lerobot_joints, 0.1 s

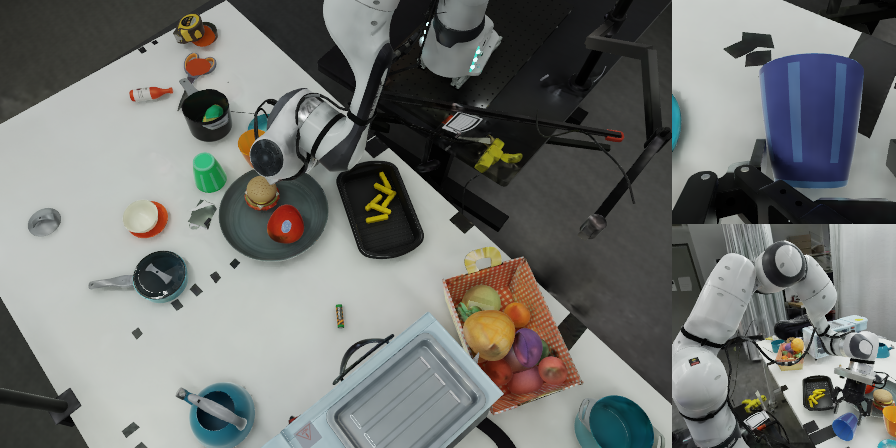R joints 8 39 -13 -113 -5 113 -19, 414 -84 33, -63 -16 -76, -29 96 4, 86. Camera 968 416 1081, -35 -29 -89, -63 77 0
{"j1.pos": 8.1, "j2.pos": 39.3, "j3.pos": -13.1, "j4.pos": -112.6, "j5.pos": -4.5, "j6.pos": 113.5, "j7.pos": -18.9, "grip.pos": 100}

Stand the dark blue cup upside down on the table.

{"j1.pos": 8.7, "j2.pos": 42.2, "j3.pos": -14.1, "j4.pos": -109.5, "j5.pos": -6.0, "j6.pos": 110.2, "j7.pos": -17.6, "grip.pos": 100}
